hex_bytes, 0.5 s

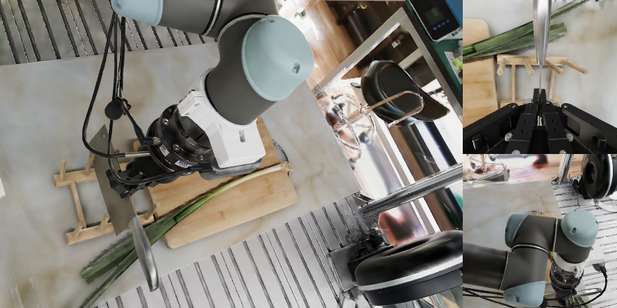R 84 636 230, -23 97 -10, -87 -25 -42, 3. Camera 759, 36 83 43, 92 -40 0

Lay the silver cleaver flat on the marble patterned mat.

6D276B4147196C39A1FFF
